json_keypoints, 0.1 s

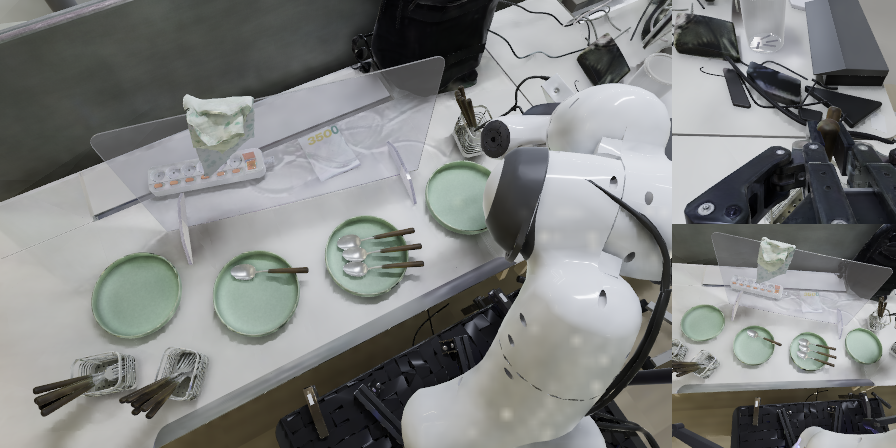R 400 -581 203, -1 -86 -51, -100 0 1, 15. Camera 138 173 1039, 34 -17 -92, -45 -89 0
{"arm": {"points": [400.9, -477.8, 263.6, 417.7, -581.4, 202.8, 382.7, -581.3, 203.1]}}

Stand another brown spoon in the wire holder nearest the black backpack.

{"arm": {"points": [402.8, -479.8, 263.0, 412.2, -583.6, 202.7, 392.2, -583.6, 202.8]}}
